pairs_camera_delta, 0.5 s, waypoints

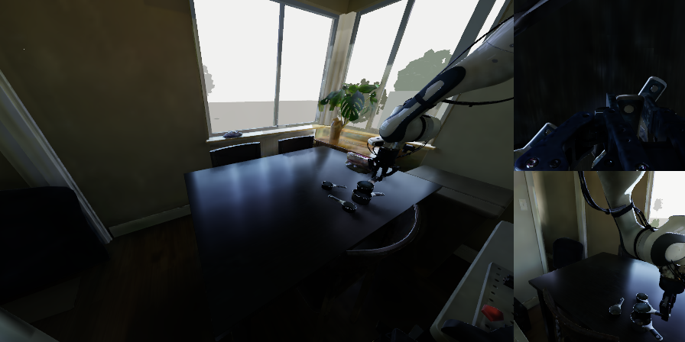R 626 34 781, 2 88 47, 43 42 -80, 28. Camera 504, 0 -89 -46

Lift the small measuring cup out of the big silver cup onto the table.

position x=-6 y=+3 z=-10 rotation rx=-1.1 ry=-0.3 rz=+1.6 grip=-28
